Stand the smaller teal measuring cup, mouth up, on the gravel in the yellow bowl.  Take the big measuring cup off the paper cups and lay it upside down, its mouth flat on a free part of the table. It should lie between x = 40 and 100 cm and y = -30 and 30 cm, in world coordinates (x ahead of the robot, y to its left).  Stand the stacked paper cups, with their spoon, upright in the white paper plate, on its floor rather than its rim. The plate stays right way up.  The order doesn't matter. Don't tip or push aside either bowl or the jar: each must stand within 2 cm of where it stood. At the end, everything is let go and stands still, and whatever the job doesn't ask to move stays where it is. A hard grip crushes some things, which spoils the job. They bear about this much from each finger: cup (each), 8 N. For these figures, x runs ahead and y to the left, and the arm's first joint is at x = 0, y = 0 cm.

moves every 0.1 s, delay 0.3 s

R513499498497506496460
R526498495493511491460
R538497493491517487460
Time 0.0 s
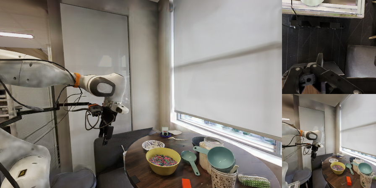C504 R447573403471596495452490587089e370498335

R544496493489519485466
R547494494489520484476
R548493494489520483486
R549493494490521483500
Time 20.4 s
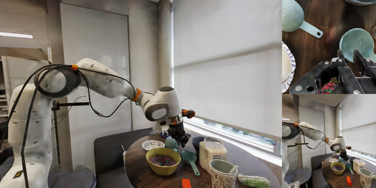C504 R552587417529591530563506422025e426496362

hold
hold
R502501501
R502501501
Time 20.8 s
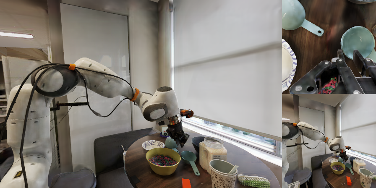C504 R551586417529591530563506422025e424495361

R502501501
R502501501
R502501501
R502501501
R502501501
R502501501
R502501501
R502501501
R502501501
R502501501
R502500501
hold
R502499501
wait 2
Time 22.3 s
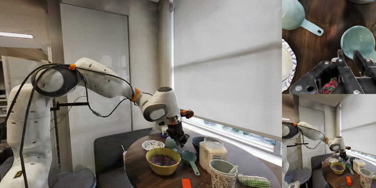C504 R551587417529591530562506422025e424495361

hold
hold
hold
hold
R502513506499500499500
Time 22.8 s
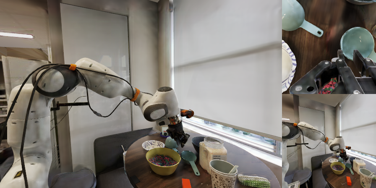C504 R552586417530591530562506422025e425496361

R506526512497500497500
R506528513497500497500
R507534514498501498500
R508536512
R509530508
R508525506
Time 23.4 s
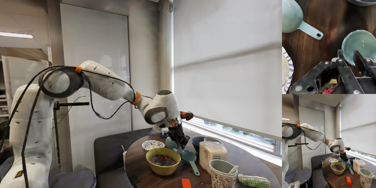C504 R553592420531591528563503422025e428497364

R506514505
R504505504
R502499503501500500477
R501497503501500500477
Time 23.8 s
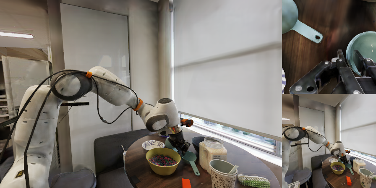C504 R555602422532591527563501422025e433499367

R500497502501500500480
R499499501501500500490
hold
hold
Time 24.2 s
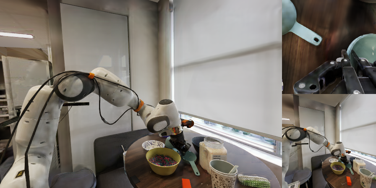C504 R557602423532591527563500422008e434500368

hold
hold
hold
hold
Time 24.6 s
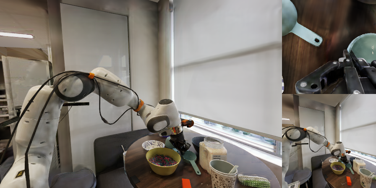C504 R557602423532591527563501422005e434500368

hold
R499495499
R499490499
R499479499
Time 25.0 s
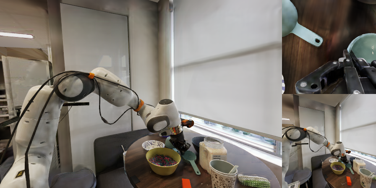C504 R557602424532591527562501422005e434500368

R499468499
R498453498
R496442497
R496454495
R496470493
R496488492497501502496
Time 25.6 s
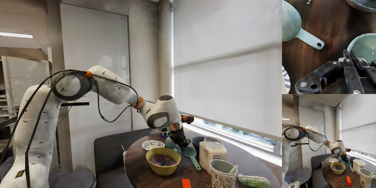C504 R557595425533590529563502422005e432499367

R497498492497502502496
R499501492497502502496
R500499494497501501496
R500498497
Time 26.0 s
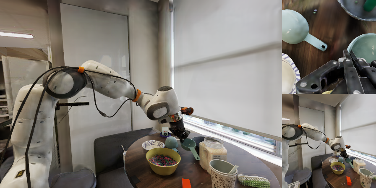C504 R557585425533589530563503423005e429497365

R500497500
R499497502
R499498502
hold
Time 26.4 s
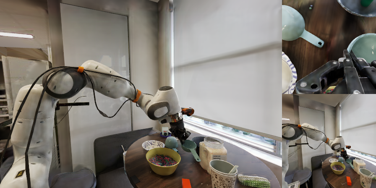C504 R556586423532591527562501422005e429497364

hold
hold
hold
R491495495498493500496
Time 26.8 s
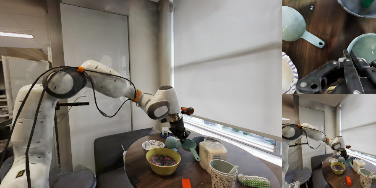C504 R556585424532591527562501422005e429497365

R483489490496485499496
R476486486495478498496
R471484482494474497496
R468487480495473497496
R466491479495472497496
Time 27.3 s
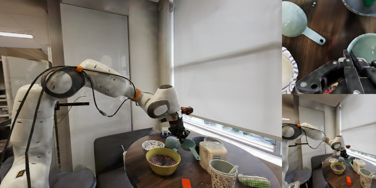C504 R554584423530592527568499426005e427497364

R465496480496472497496
R465500481497472497496
R466505482498472498496
R466508483499471498496
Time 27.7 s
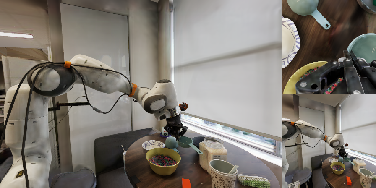C504 R547579417525593527584493446005e421494360

R467512484499471497496
R467514485499472497496
R468514486500472497496
R468513486501472497496
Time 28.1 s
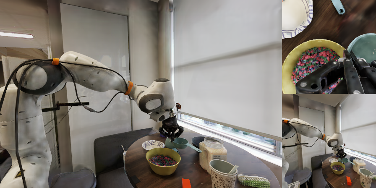C504 R539580412519594528595489470005e416493356

R469510487501471497496
R470508488501471496496
R470506490502471496496
R471504491503472496496
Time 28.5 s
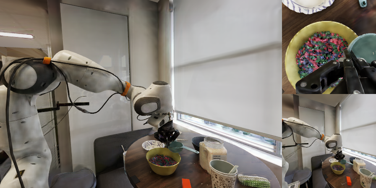C504 R531584407513595529599487497005e412492353

R471504492503472496496
R472503493503472496496
R473510495504472496496
R475516496504475496496
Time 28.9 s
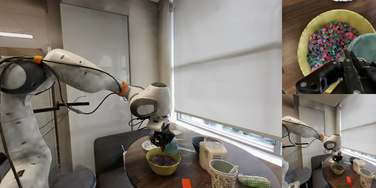C504 R524585403507595529596485524005e408491351

R480516499504480497496
R486518501504487498496
R492516504504492498496
R495515505504495498496
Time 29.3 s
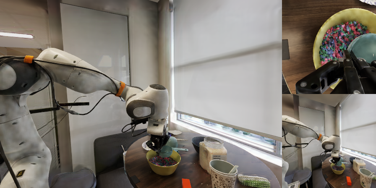C504 R517588400502595530586483547005e405491348

R499514505504496497496
R501514505504497497496
R503512505504497497496
R503512505504498497496
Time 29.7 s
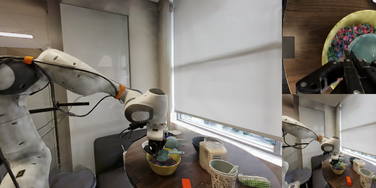C504 R514592399499595531583484554005e405491348

R505513505504498497496
R505514506504498497496
R505512505503498497496
R506510505503498497496
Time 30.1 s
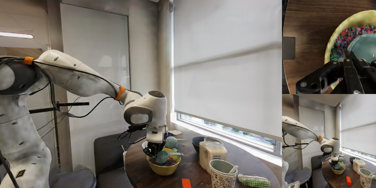C504 R513594399499595531582483554005e405491348

R506508505503499497520
R506507505503499497520
R506506505503499497520
R505506505503499498515
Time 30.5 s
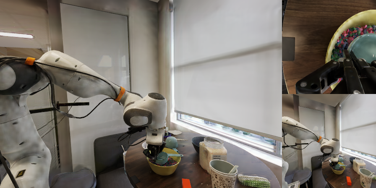C504 R513596399499595532582483555005e405491348

R504506504502498498506
R503505502
R502503501
hold
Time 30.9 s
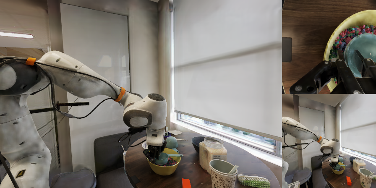C504 R514596400500594533582481555025e406491348

hold
hold
hold
hold
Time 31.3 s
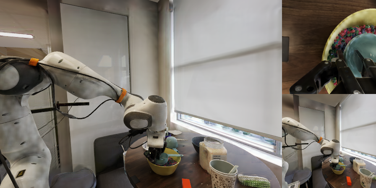C504 R515598400501594534581479555025e406491349

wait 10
R500483493501502500500
R501467486502503500500
R506466476506510500540
R509471468509516500540
R512485466512521501540
R512498468514523502540
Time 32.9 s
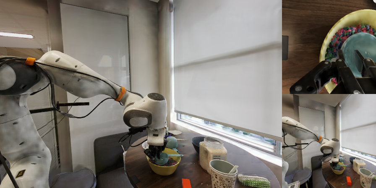C504 R516593399503593535581477554027e405491348

R514507469515524502540
R517511469515524502533
R520510467515522502524
R524508464515521502514
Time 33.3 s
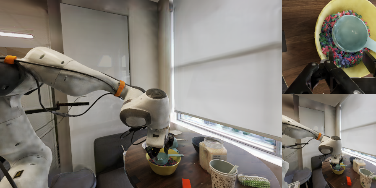C504 R521587390512588546589470535061e401491344

R528508461516520502505
R531509459516520502500
R524510470510514502500
R527508470510513503500
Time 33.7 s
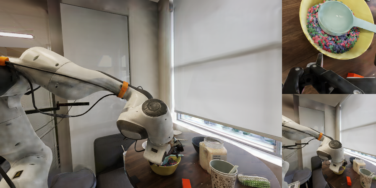C504 R527587381522579557594468508089e401492342

R531506470512513503500
R527505475510510503500
R528506469512510504500
R531506467514511505500
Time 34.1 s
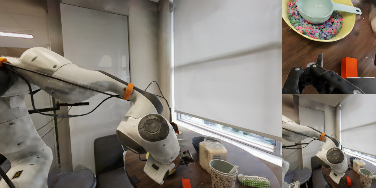C504 R533588372532570564594469486089e405492342

R527506472511509504500
R530507468512509504500
R533506468514510505500
R529506473512508504500
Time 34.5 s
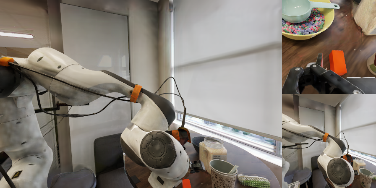C504 R540587364539561569592474471089e411492343

R531507470512508505500
R531507472513507505500
R530507474513507505500
R523509480508505505500
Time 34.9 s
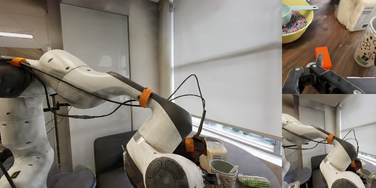C504 R547586356545552572589482458089e419494345

R521509483507504505500
R519506488507503505500
R519504488508503506500
R517504488507503506500
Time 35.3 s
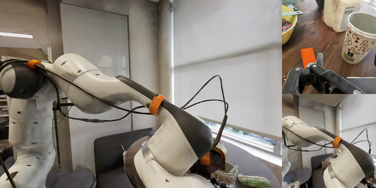C504 R554586350550544575586488450089e428496347

R515505488507503506500
R513506489506503506500
R512506490506503506500
R512506491506503505500
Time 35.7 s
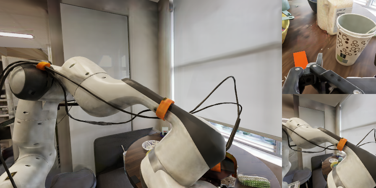C504 R559585348551540576585492447089e433498347

R511505492505502505500
R508506493504501505500
R506506494503501505500
R504506495503501505500
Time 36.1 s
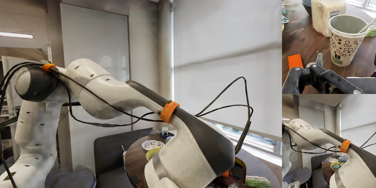C504 R561585346553537576583495445089e436500347

R503506496502501505500
R503506497502500504500
R502506497502500504500
R502506497502500504500
